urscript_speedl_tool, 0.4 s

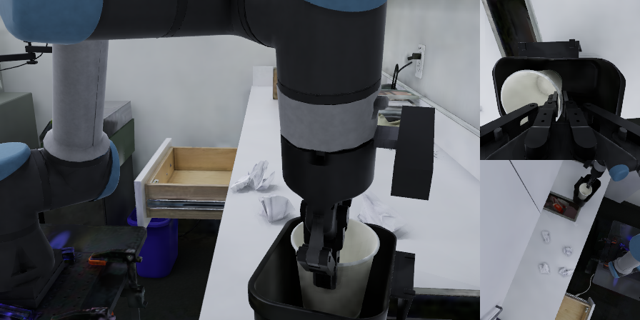R 83 242 405, 9 96 26, -33 28 -90, 7. Camera 409, 0 31 95, 100 0 0

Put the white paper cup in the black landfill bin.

speedl(in_tool([-0.001, 0.011, 0.093, -0.13, 0.00, 0.00]), a=5)
rq_move(236)
